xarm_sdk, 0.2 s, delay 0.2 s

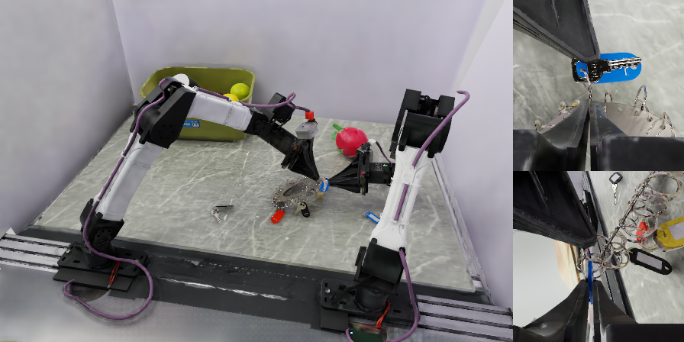R 291 -219 100, 11 98 -16, 9 -17 -98, 4. L 299 -170 106, -34 -87 -35, -92 38 -6, 2. Camera -452 -143 705, 77 14 -62, 17 -98 0
right.set_servo_cartesian([290.8, -219.0, 99.6, -99.1, -6.2, -5.2])
right.set_gripper_position(36)
left.set_servo_cartesian([299.3, -170.3, 105.5, -170.5, -69.5, -121.4])
left.set_gripper_position(19)

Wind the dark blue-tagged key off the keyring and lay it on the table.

right.set_servo_cartesian([294.1, -225.3, 98.9, -100.4, -6.4, -5.4])
right.set_gripper_position(0)
left.set_servo_cartesian([293.8, -157.8, 100.7, -180.2, -69.6, -115.6])
left.set_gripper_position(0)
